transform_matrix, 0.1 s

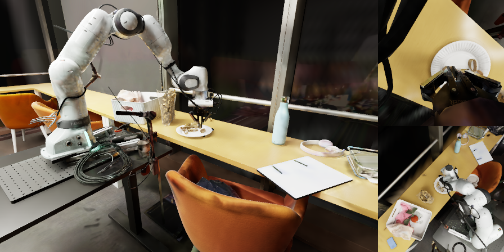R 594 -254 56, 2 0 -100, -58 81 -2, 12. Camera -306 -961 466, 70 62 -34, 66 -75 -1
matrix: -0.814 -0.581 0.022 0.594 -0.581 0.814 -0.003 -0.254 -0.016 -0.015 -1.000 0.056; gripper: 0.012

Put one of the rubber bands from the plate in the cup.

matrix: -0.813 -0.582 0.004 0.546 -0.582 0.813 -0.001 -0.250 -0.002 -0.003 -1.000 0.096; gripper: 0.000
